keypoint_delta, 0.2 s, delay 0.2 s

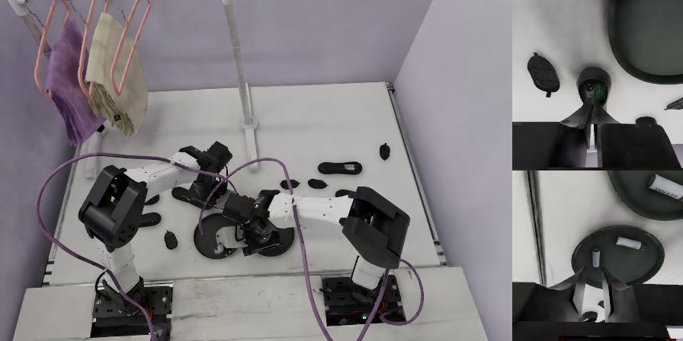R 24 926 303, -10 99 -4, -32 1 95, 21. L -180 939 448, 0 100 3, -38 3 -92, 3. Camera 967, -1 86 50, 100 1 0

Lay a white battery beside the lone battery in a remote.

R491520497504501501503500510 L500457505506500488509501497
